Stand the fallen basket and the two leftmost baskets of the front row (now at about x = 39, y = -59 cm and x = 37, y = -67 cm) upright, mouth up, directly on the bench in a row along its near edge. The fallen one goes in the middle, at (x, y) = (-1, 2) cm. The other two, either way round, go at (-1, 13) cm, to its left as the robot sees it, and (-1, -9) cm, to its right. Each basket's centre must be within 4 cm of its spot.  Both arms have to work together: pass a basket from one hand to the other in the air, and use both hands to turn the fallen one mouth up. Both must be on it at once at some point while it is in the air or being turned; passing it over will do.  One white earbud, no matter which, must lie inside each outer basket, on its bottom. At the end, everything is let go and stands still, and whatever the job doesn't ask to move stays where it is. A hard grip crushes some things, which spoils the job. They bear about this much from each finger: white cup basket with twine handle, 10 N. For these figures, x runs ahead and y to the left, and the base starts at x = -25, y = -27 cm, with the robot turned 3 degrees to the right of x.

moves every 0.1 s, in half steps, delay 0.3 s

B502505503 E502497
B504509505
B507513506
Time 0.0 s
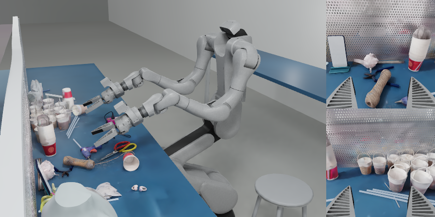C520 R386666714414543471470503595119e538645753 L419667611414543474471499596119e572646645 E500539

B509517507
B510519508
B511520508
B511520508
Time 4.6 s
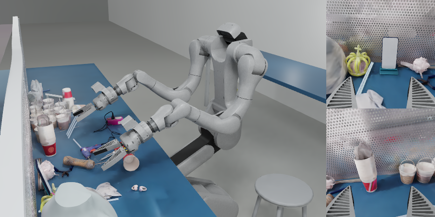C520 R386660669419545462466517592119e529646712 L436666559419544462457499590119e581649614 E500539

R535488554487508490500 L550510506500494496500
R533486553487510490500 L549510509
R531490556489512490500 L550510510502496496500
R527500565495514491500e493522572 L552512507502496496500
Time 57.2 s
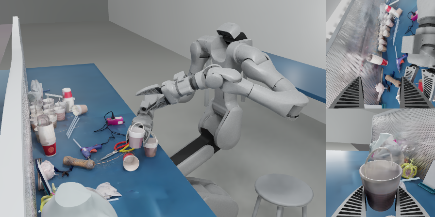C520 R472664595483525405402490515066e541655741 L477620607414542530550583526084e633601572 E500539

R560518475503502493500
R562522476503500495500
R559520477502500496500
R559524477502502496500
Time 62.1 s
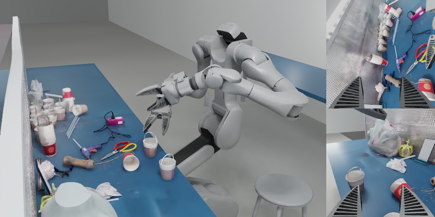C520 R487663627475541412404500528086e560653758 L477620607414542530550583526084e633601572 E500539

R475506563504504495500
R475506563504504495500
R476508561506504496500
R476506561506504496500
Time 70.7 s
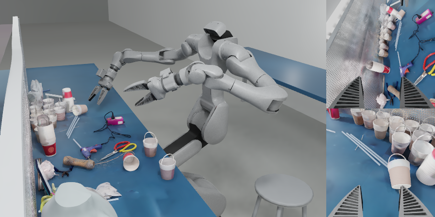C520 R385679782452574452426495567082e508620810 L461620624414542530550583526084e618601589 E500539

B507479500
B507479500
B507478500
B507478500
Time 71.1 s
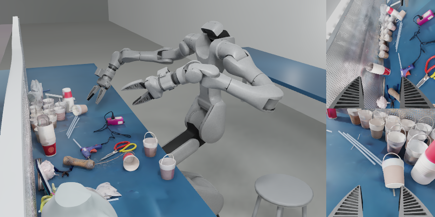C520 R381679786452574452426495567082e504620813 L458620628414542530550583526084e614601593 E500539

B506478500
B505483500
B504488500
B503493500
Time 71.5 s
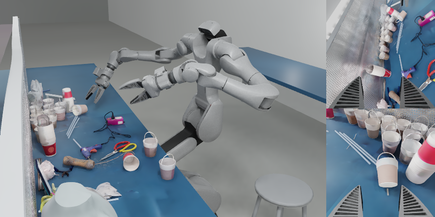C520 R378679790452574452426495567082e501620817 L455620632414542530550583526084e611601596 E500539

hold
hold
hold
hold
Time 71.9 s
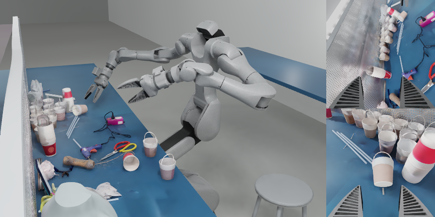C520 R377679791452574452426495567082e499620818 L453620634414542530550583526084e610601598 E500539

R489514495502500501500
R478526490
R471532491502500501500
R466530488
R468528487
R473524487
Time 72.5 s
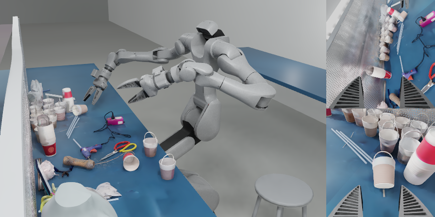C520 R374684789453574452425495566082e497621816 L453620634414542530550583526084e609601598 E500539

R483516494
R487514494
R491520496
R492520494
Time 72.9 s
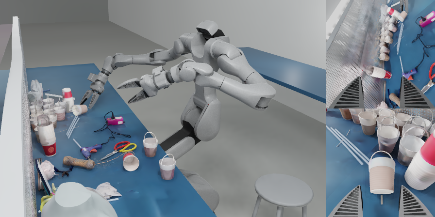C520 R370688786453574452425494566082e493622812 L453620634414542530550583526084e609601598 E500539

R491516496
R494512499
R496512500502500501485
R496516498502500501485
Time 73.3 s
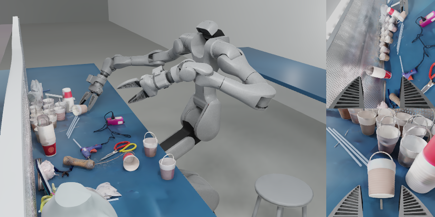C520 R367691784452574452425494566082e491624810 L453620634414542530550583526084e609601598 E500539

R495520497503500499495
R496518500
R496508500
R501508503
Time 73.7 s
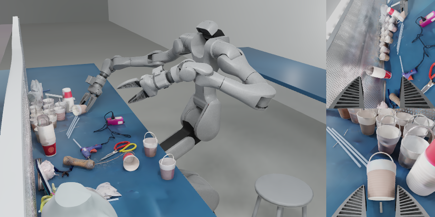C520 R366693783452574452425493565065e490624809 L453620634414542530550583526084e609601598 E500539

R503510504
R503510504
R503510504
R501506503
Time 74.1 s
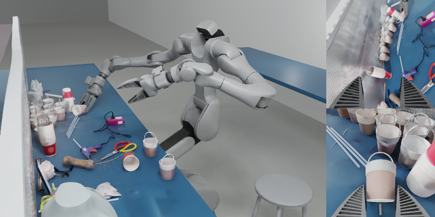C520 R366693783452574452425493565066e489624808 L453620634414542530550583526084e609601598 E500539

hold
hold
hold
R500500500500500500493
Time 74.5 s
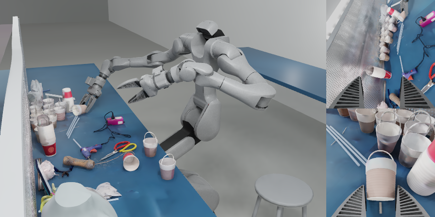C520 R366694783452574453425493565066e489624808 L453620634414542530550583526084e609601598 E500539

R500500500500500500493
hold
hold
hold
hold
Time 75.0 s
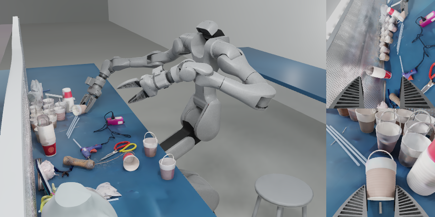C520 R366694783452574453425493565060e489624808 L453620634414542530550583526084e609601598 E500539

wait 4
R500500500500500500506
R500500500500500500506
R500500500500500500496
R500500500500500500494
hold
hold
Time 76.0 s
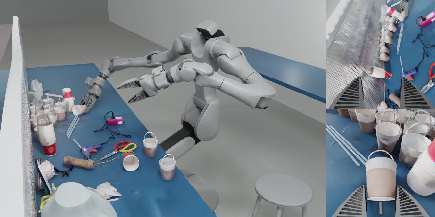C520 R366694783452574453425493565062e489624808 L453620634414542530550583526084e609601598 E500539

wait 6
R503484499 L499502502508496497500
R505466498 L496506505516492494500
R519448498 L493506506519490493500
R531442495 L493504506519490493500
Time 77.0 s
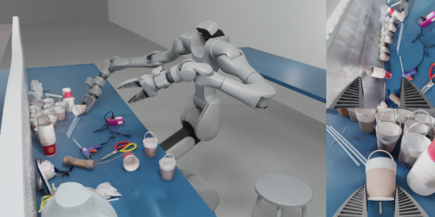C520 R366693783452574453425493565060e489624808 L453620634414542530550582527084e609601598 E500539

R538446494501500498500 L493502506519490493500
R530474497 L496500505512494497500
R533490476500498500500 L496502505512494497500
R535478453496498505500 L495506506519492493500
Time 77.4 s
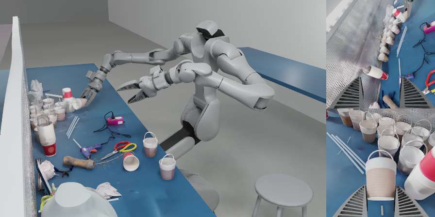C520 R369679782451573452425493566060e493622813 L452622635415543530552574542084e608602598 E500539

R544484443496498505500 L493504506519490493500
R543496441496498505500 L492502503516490494500
R541500435496496505500 L493504506517492492500
R540498433493496506500 L493504506519492493500
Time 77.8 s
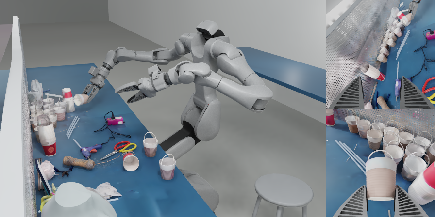C520 R374673775448570451425490565060e500623816 L451623636415543530552567553084e606603598 E500539

R538494434493498506500 L494502504518490495500
R538496434495498506500 L493504506519490493500
R537494436495498506500 L495504506519490493500
R537494436493498506500 L494500504518490495500
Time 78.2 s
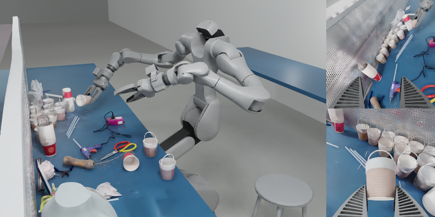C520 R380672761445565447424488564060e507628816 L450624637415543530552557564084e603606597 E500539

R537492436492498507500 L492504507519492493500
R535492435494498508500 L492504507519492493500
R538494434495498506500 L492502503519490493500
R538494434495498506500 L494504504519490493500
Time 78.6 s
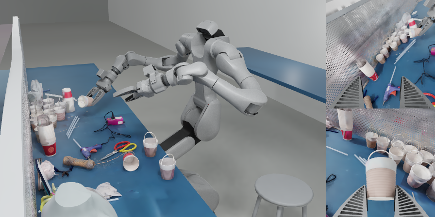C520 R386669749442559444424486564060e513634814 L449626639415543531550545574084e600609598 E500539

R537494436495496506500 L493504506517490492500
R536494437495496506500 L494504508517490492500
R534492436494498508500e532526473 L493502506518490495500
R533490434494498508500e533526471 L494504508518492495500
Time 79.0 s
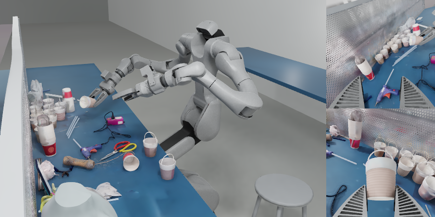C520 R392667735440554441424484563060e519639810 L447627640416544531547533582084e596614598 E500539

R533488434494498508500 L494506508519492493500
R531486437496498509500 L493506506519490493500
R532488436496496509500 L493506506519490493500
R532488436494496508500 L494506508519492491500e482512505
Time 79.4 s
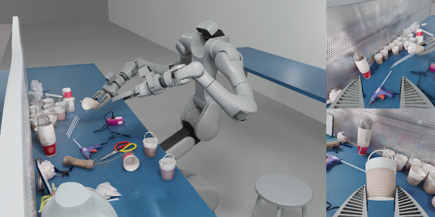C520 R398665722437548439424481563060e525643806 L446628641415544531542520588084e592620600 E500539

R531488437494498508500 L494506508519492491500e486506502
R531488437494498508500 L494508499517490492505
R532486436494498508500 L494508504519490493505
R531486437495498511500 L493506506519490493500
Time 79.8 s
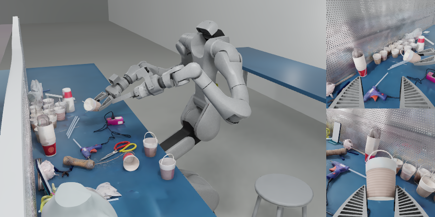C520 R403663709435541436425478562060e529646802 L445629643416544531537506593084e587625603 E500539

R530484437495498511500 L493504506519492493500e484514510
R531486439494498508500 L494504504519492493500e495502502
R529482438494498508500 L492504498518490495500
R527480438493498510500 L491504500518490495500
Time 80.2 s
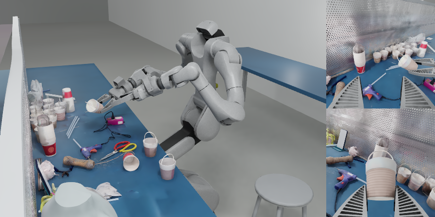C520 R409661697434535434425476562060e533648799 L444631644416544531532493595087e583630606 E500539

R525478437493498510500 L495506506519490493500e492504503
R525480437493498510500 L494508504517490492500e497496496
R524482439495498511500 L492506503517490492500
R524484440496498509500 L492506503519490493500
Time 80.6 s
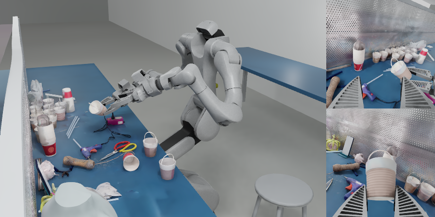C520 R416658682433528431426474562060e536650795 L443632646416544532524478595087e580632607 E500539

R522484444494498508500 L491504505518492495500e513482486
R512488466496498505500 L496504505511496496500e523468473
R509490471497500505500 L497510496511492494500
R511492468497500505500 L496510500514492493500
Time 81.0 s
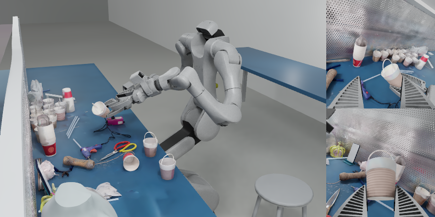C520 R421656671432522430427471561060e537651791 L441632647416544532518467593087e580632607 E500539

R512492470496498505500 L496508503514494493500e514478484
R508492477 L496504503511494494500e516472481
R505496485e507504486 L497506496506494496500
R500498496 L495510502514492493500
